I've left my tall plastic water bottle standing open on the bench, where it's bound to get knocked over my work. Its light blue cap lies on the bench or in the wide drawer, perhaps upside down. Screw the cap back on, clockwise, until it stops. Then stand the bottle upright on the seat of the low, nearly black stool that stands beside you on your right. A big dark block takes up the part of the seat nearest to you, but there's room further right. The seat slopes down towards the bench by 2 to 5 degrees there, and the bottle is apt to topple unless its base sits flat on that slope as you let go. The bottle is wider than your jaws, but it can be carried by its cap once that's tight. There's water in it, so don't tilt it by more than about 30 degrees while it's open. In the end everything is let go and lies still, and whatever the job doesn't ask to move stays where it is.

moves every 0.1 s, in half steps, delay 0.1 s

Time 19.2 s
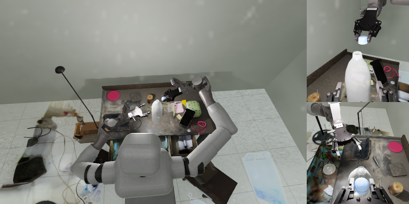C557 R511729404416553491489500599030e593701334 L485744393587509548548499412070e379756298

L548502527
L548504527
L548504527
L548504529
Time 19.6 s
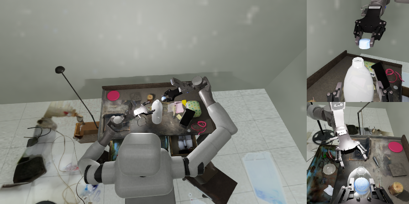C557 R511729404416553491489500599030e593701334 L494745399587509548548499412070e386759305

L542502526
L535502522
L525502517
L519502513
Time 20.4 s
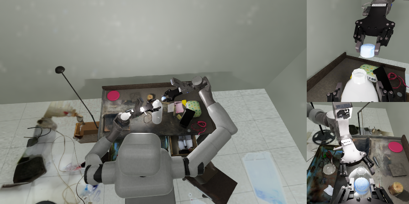C557 R511729404416553491489500599030e593701334 L504746404587509548548499412064e395760312

L500498500500500500460
L500498500502500500460
L500498500502500500461
L500500500500500500461
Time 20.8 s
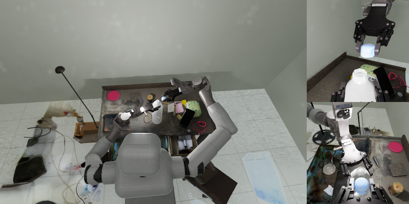C557 R511729404416553491489500599030e593701334 L504746404587509548548499412054e395760312

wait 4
R496500500
R494500500
R488500501
R486500499
R486500499
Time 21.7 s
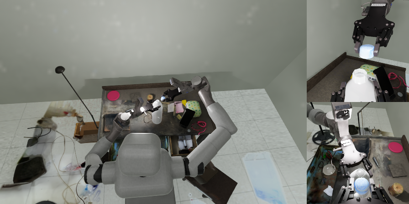C557 R509729404416553491489500599030e593700334 L504746404587509548548499412054e395760312

R486500499e500484500
R486500499e498482500
R490500499
R488498501
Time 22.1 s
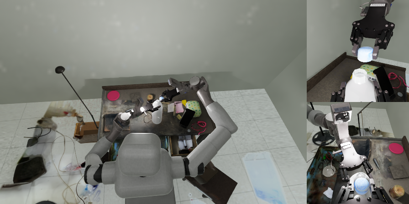C557 R507729403416553491489500599030e593699335 L504746404587509548548499412054e395760312

R484500499
R486502499
R486500499
R486500499
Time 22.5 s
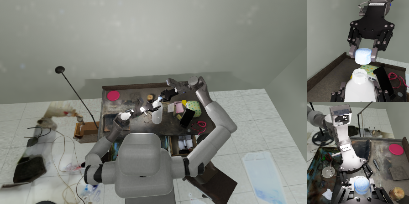C557 R504729403416553491489500599030e592698335 L504746404587509548548499412054e395760312

R486500499e498484502
R488502499e498484502
R488504501
R488502499
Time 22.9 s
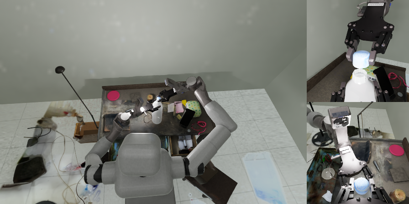C557 R502729403416553491489500599030e591696336 L504746404587509548548499412054e395760312

R490506499
R492512500
R494510500
R498512498
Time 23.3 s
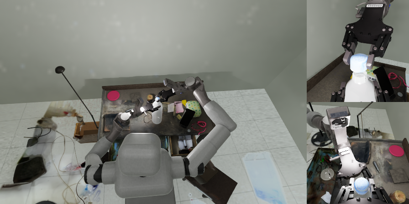C557 R500730403416553491489500599030e591696336 L504746404587509548548499412054e395760312

R500514500
R500520500e500492498
R500520500e500492498
R502516500
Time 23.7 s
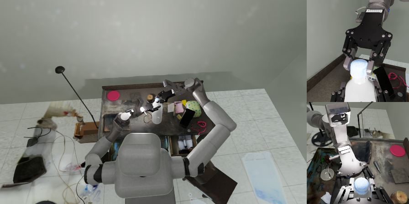C557 R499733403416553490489500599030e591696336 L504746404587509548548499412054e395760312

R500510500
R500510500
R500510500
R500506500
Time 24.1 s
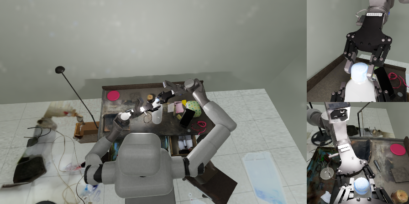C557 R499735403416553491489500599030e591696336 L504746405587509548548499412054e395760312

R500504500
hold
hold
R500502502500516500490
R500504502500532500490
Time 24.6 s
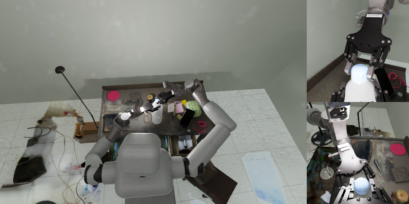C557 R499735403415553493491500600030e592696335 L504746405587509548548499413054e395760312

R502504500500536500490
R504502498500536500490 L502500496
R504502498500536498490 L502500496
R504502498500536498490 L502500496
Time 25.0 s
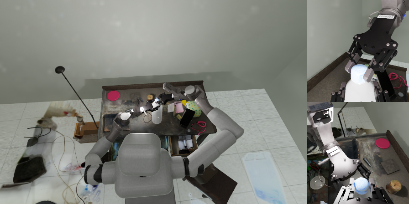C557 R499735404416552515518500598030e599697326 L504746405587509548549499413054e395760312

R502500498500536500490
R504500500500536500490
R504502500500536500490
R504502500500536500490
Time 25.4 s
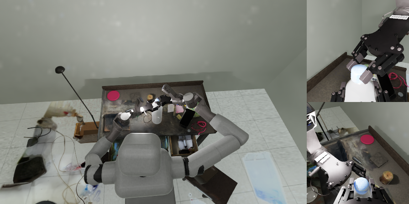C557 R499735405423553537544500590030e603699319 L504746405587509548549500413054e395760312

R504502500500536498490e507518486
R504502500500536498490e504518494
R504504500500538500490
R504504500500536500490
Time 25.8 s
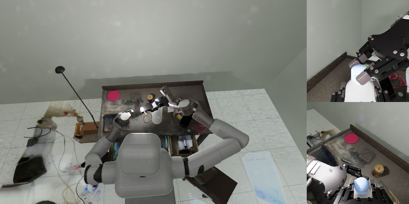C557 R500735405435553554564500577030e604701317 L504746405587509548548500413054e395760312

R502504502500536498490
R502504502500536498490
R502502502500536500490
R502500502500536500490
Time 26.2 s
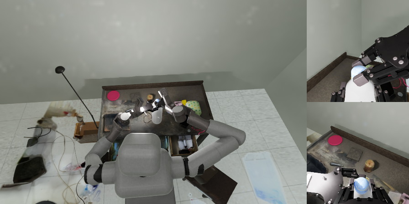C557 R501736405455553571585501553030e602702322 L504746404587509548548500412054e395760312

R502500502502536498490
R500500504502536500490e457518557
R500500504500520500490e474516534
R498504502
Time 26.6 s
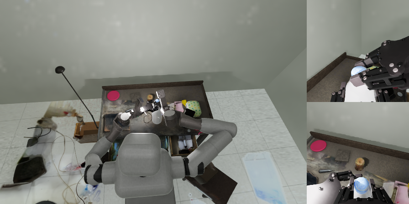C557 R501736405474553581595500531030e596704331 L504746404587509548548500412054e395760312

R500504504
R500504504
R500500500
hold
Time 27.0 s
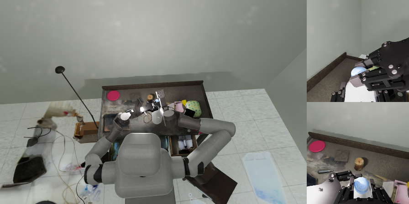C557 R501737405475553581595500530030e595705332 L504746404587509548548500412054e395760312

hold
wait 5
R500500500500500500526
R500500500500500500526
R500500502500500500520
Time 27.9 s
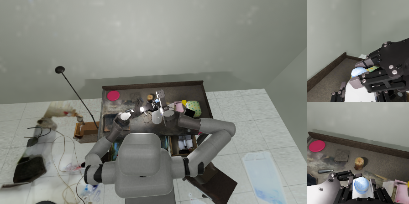C557 R501737405475553581595500530043e595705332 L504746404587509548548499412053e395760312

hold
hold
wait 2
R500500500502492500500
R498500500502484500500
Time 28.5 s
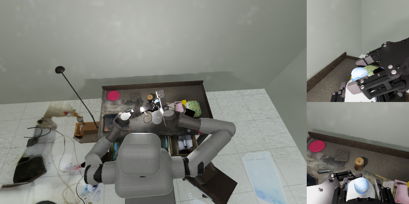C557 R501737405473553581595500531055e595704331 L504746404587509548548499412053e395760312

R504502500500478500500
R506502500502470500500
R512500503502468500500
R512502503500468500500
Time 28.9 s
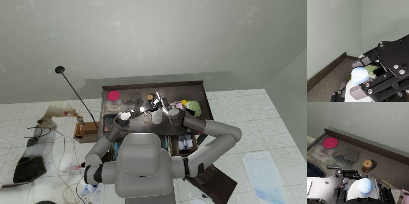C557 R499737404456552574586500551055e600704324 L504746404587509548548499412053e395760312

R512500505502468500500
R512502505502466500500
R510504505502466500500
R510502507502468502500
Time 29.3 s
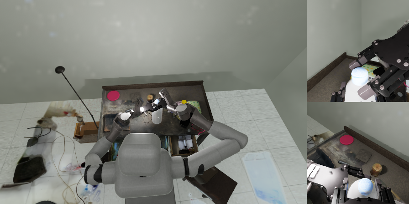C557 R499737404438551559569500573055e604703317 L504746404587509548548499412053e395760312

R508502506500464502500
R510502505500462500500
R506500508502454502500e487512525
R504500506502448504500e478516541
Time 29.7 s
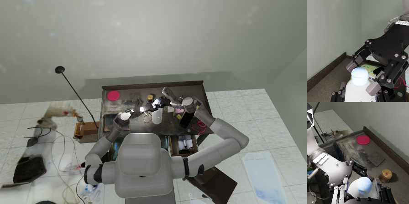C557 R499737403422550538543500590055e604703318 L504746404587509548548499412053e395760312

R504506508500448504500
R504506506500446502500
R502504508500454500500
R501502510502462502500
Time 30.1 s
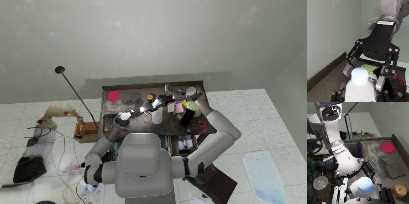C557 R500737402412548503504500600055e597705328 L504746404587509548548499412053e395760312

R500502506502470502500
R500504506500480500500
R500502506500490500500
R500502504
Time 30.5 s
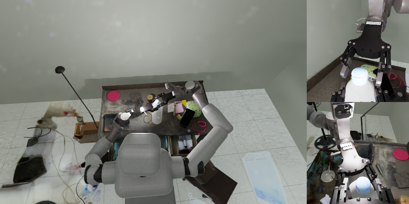C557 R500737402413547486484500599055e590705337 L504746404587509548548499412053e395760312

R500502502500500498460
R500502500500500498460
R500500500500500500471
R502502500500500500484
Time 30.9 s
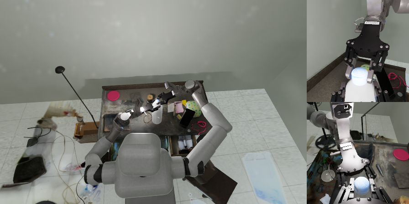C557 R499737403413547486484500599030e590705338 L504746404587509548548499412053e395760312

R502502500500500500484
R502502500500500500484
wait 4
R500500502500518500490
R500502502500534500490
R502502498500538500490
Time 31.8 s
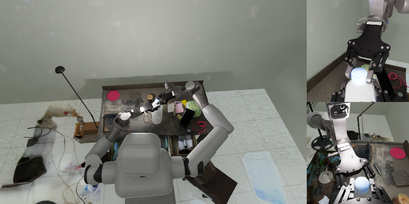C557 R499737403412547493492500600030e592705335 L504746405587509548548499413053e395760312

R502502498500538500490
R502502498500538500490
R502502498500538498490
R502502498500536498490
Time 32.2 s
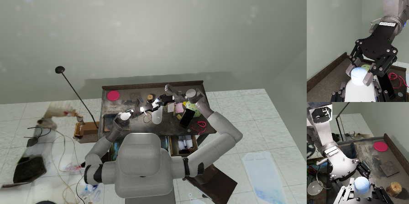C557 R499737404413547519521500598030e601705324 L504746405587509548548499413053e395760312

R504502498500536500490
R504502498500538500490
R502502498500538498490
R502502498500538498490
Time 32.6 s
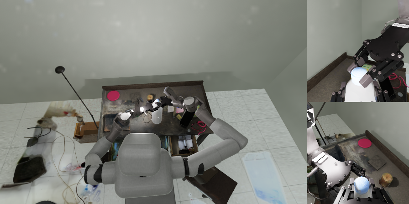C557 R500737405422546542548500588030e605706316 L504746405587509548548499412053e395760312

R502502498500538500490
R502502498500538500490
R502502498500536498490e494520506
R502502500500536498490e489524519
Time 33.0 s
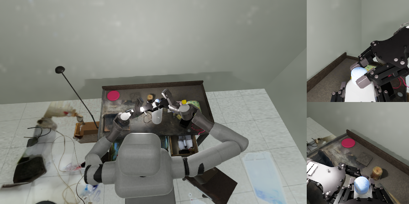C557 R500737405437547562571500571030e605707314 L504746404587509548548499412053e395760312

R500502500500538500490
R500500500500500500490
R500500500500500500490
R508500502498512500490
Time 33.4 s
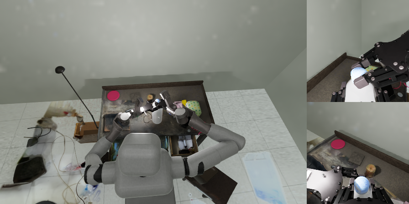C557 R501737405447546571580500560030e604709316 L504745404587509548548500412052e395760312

hold
hold
R502500502500512500490
R502500502500524500490
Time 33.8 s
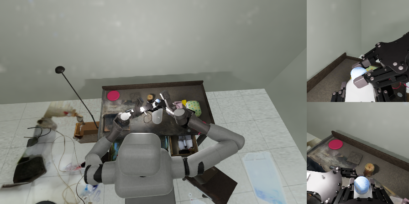C557 R501737405451547573583500556030e604710317 L504745404587509548548500412052e395760312

R500500500500500500490
R500500500500500500490
R504500500500508500490
hold
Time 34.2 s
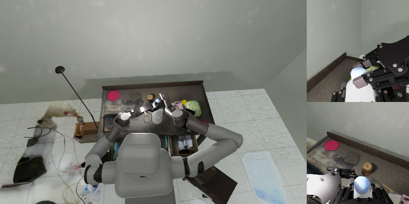C557 R501737405455547576586500551031e603710319 L504745404587509548548500412052e395760312

hold
hold
L500502502500500500520
L500502502500500500520
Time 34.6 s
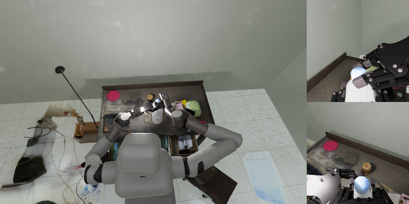C557 R501737405456547577587500550030e602711319 L504745404587509548548500412052e395760312

L500502502500498500517
L500494500
L502494498
L500494500
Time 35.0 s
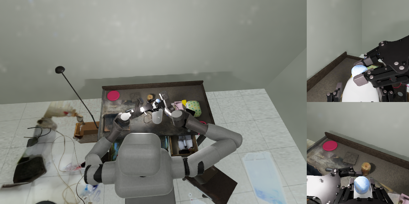C557 R502737405456547577587500550030e602711319 L504746404587509548549499413070e394760312

L500496500
L488496493
L473494486
L448496475
L432494466
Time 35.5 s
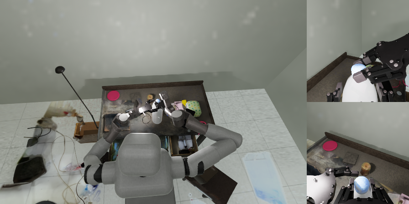C557 R502737405456547577587500550030e602711319 L500745402587509548548499413070e391760309

L424494460
L423494458
R500494500500496500490 L434496464
R500488500500492500490 L444498469
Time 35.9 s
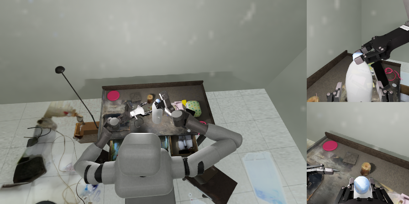C557 R501737405455547576586500550030e603710319 L486743394587508548548499413070e380757299

R504476502500488500490 L459498476
R504464504502484500490 L467500484
R504456506504472502490 L483500491
R506454506506462502490 L494500498
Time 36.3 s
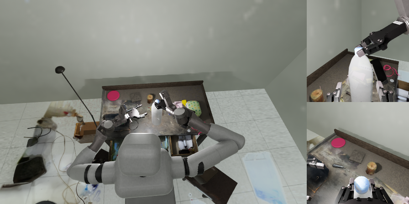C557 R500735403445549568578501562030e604709316 L478743390587509548549500413070e374754292

R512460505504464502490
R512462505504464502490
R510464505504470502490
R510468507504476502490
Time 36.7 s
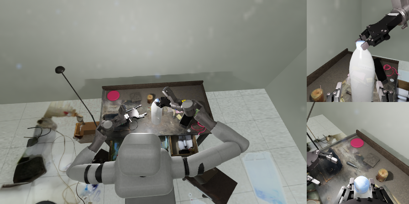C557 R500731401427548549557502582030e606706313 L478743390587509548549500413070e374754292

R504472506504480502490
R500474506504486502490
R500480506504494502490
R500484506
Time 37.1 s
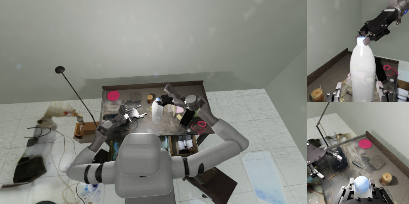C557 R501728401422548539546501589030e605706314 L478743390587509548549499413070e374754292

R500488504
R500488504
R500486504
R500490504
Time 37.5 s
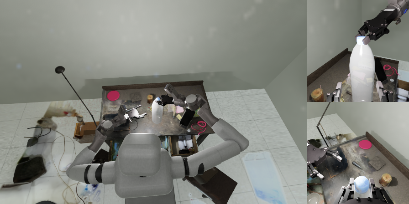C557 R501728401421548539545501589030e605706314 L478743390587509548549499413070e374754292

R500492502
R500496502
hold
hold
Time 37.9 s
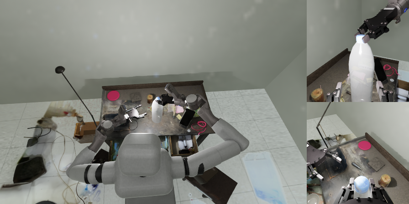C557 R501727402421547540545500589030e605706314 L478743390587509548549499413070e374754292

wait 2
Re496530502
Re490558507
R498506498e484572507
R500512496e478576507
R502518498e474580507
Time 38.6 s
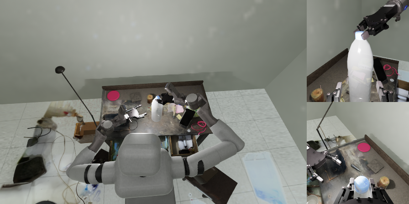C557 R500724402421545541545499589030e603715316 L478743390587509548549499413070e374754292

R504524498e468584508
R506526496494502498490e462590506
R510516499e454594507
R512508503e444600509
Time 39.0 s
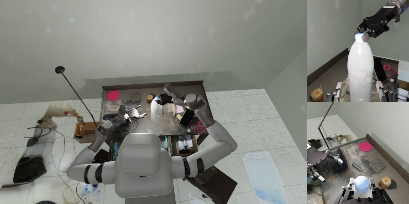C557 R499725401421547539543499590030e599725318 L478743390587509548549499413070e374754292

R512506503496506502490e436600510
R510504503496506504490e436588508
R512504505496506502490
R514504507496506502490
